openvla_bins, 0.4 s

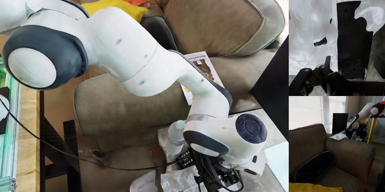R 250 256 730, 6 56 83, -33 -77 54, 74. Camera 763, 0 -57 -82

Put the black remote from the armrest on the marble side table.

128 123 121 128 128 128 218
